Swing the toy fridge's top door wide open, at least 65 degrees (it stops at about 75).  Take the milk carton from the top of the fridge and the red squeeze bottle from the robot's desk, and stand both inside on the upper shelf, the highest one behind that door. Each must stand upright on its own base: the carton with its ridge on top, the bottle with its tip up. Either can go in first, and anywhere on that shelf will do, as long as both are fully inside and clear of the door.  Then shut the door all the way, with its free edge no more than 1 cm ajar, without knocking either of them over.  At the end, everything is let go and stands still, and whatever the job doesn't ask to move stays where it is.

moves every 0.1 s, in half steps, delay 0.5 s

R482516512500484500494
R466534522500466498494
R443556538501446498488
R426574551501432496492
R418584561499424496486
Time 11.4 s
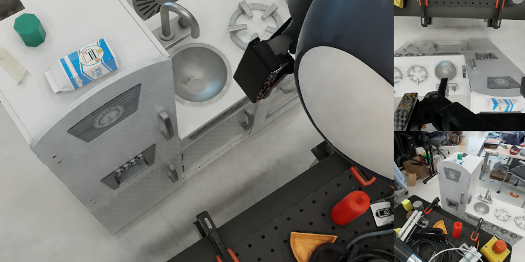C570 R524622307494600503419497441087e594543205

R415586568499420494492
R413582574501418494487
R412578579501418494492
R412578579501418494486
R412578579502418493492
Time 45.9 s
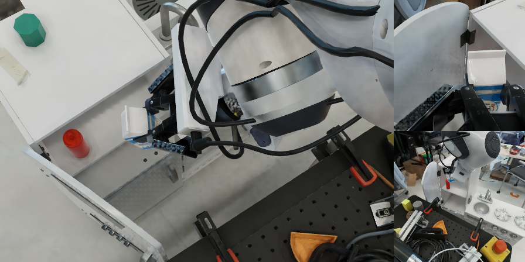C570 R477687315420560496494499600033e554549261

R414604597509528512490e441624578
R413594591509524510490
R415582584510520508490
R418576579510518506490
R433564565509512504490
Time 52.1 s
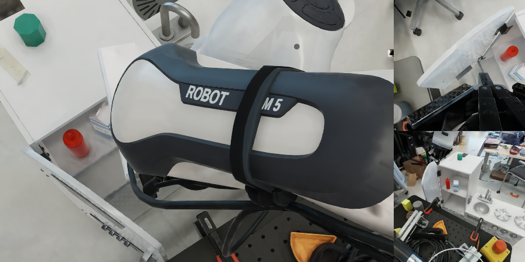C570 R479668298451586488472498596000e568539237

hold
hold
R496500501
R496500501
R496498501
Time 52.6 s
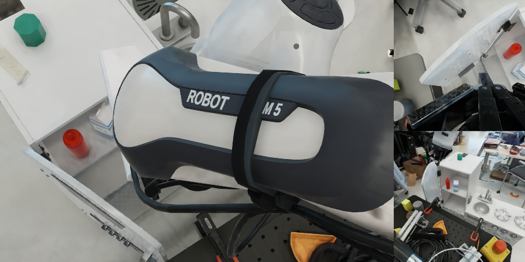C570 R480669298452587486472499596000e568539237

R496498501
R496498501
R496498501
R496498501
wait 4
R491500478503496487500
R479500456508494475500
R464498426515490459500
R453496408521488452500
R449492399524488447500
R451492399526488446500
R462520421520490456500
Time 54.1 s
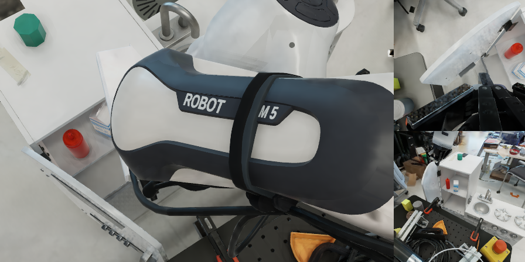C570 R480669297455588486470500595000e568539237

R470552445514494466500
R481586474507498480500
R488606493501500487500
R499588515
R504564532
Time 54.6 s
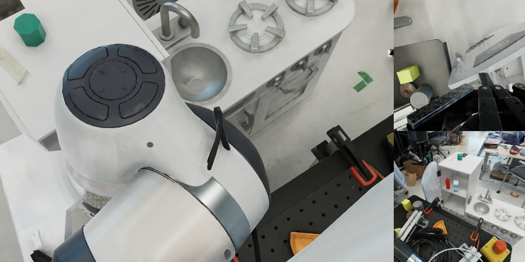C570 R472670279488599495460500592000e564539234

R524532566499498504500
R543510593499492506500
R553498617501486506500
R558494632502484508500
R546494641502482508500
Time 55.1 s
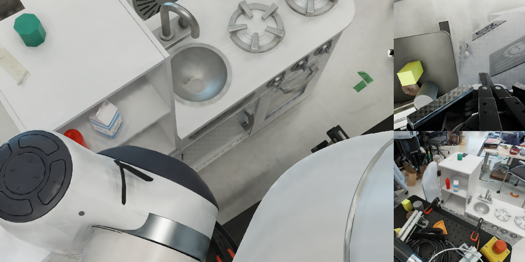C570 R472683275502600500458501591000e556542242

R533494646502480508500
R507496649501480506500
R489500651501480504500
R472504634499480502500
R465504619499482502500
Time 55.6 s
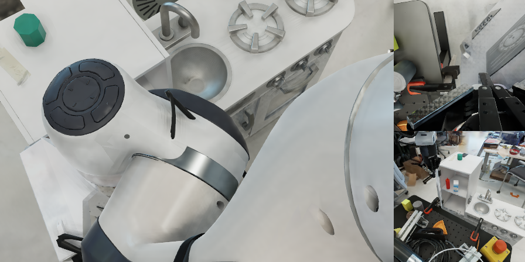C570 R482686293503600499455502589000e556544249

R462504591499484502500
R463502570498486500500
R464500556498488500500
R465496550498488500500
R471496536499490502500
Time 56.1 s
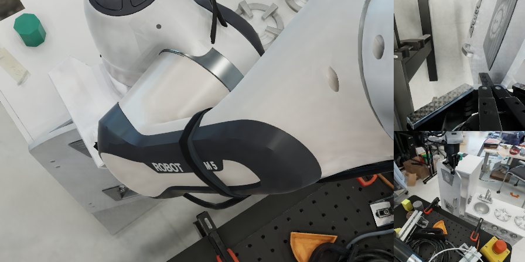C570 R485685320501600501447500585000e555547258

R478494522499492502500
R486494510499492502500
R489494505498494500500
R490492502500494500500
R490490502
